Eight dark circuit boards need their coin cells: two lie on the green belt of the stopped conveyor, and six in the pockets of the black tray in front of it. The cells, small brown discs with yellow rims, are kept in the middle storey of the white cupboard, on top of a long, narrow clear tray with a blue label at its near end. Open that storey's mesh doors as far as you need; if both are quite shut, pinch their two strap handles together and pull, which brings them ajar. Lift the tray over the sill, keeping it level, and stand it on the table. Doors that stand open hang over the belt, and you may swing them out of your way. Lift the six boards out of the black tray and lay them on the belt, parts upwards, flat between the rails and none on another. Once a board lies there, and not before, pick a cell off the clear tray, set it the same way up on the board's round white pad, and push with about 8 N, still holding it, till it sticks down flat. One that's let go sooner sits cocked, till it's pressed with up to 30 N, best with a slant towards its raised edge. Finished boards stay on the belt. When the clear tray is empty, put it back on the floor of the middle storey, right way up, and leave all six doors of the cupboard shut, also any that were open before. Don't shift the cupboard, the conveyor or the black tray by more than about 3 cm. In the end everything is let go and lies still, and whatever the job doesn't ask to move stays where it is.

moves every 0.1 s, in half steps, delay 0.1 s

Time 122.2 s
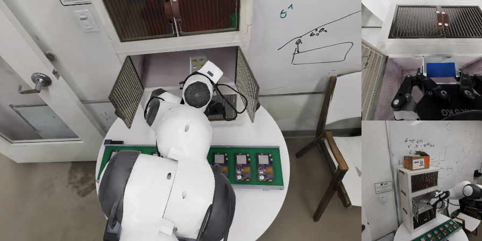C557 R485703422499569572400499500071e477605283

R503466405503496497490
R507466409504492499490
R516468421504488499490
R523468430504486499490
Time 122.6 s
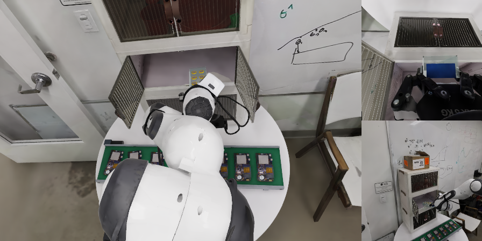C557 R484702407497570572400499497071e483598274

R532472441504484499490
R532476450504484499490
R535480458503482497490
R535484464501480499490
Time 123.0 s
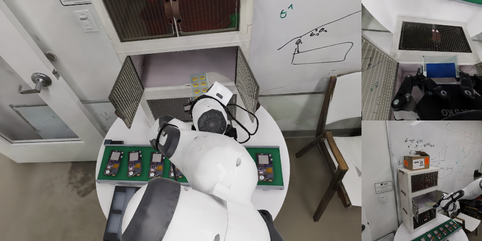C557 R488699396492569572401499489071e493595264

R538484470503476500490
R541486472504474501490
R548484474506474503490
R553484474507474504490
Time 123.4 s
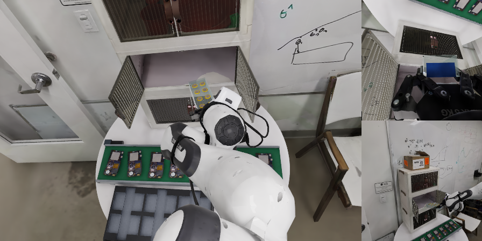C557 R491699387484571568403500477071e502595253

R559482471510470504490
R566478469511468505490
R573490459511464505490
R581504451514462505490
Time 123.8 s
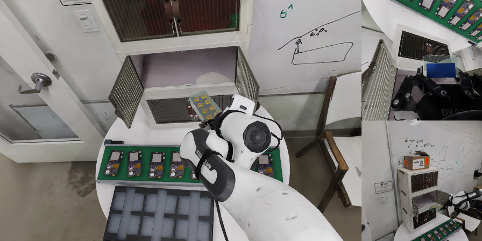C557 R496701377472573563408499460071e512601239

R583528449514462505490
R581546453516462507490
R579560459516464510490e558638431
R576566462516466510490
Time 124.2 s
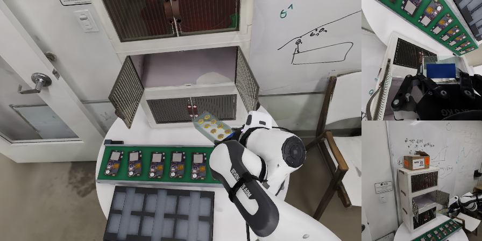C557 R504709361459573554419498441071e521612224

R579572462514466508490
R581580459513466507490
R583586455511466505490
R584590453511466505490
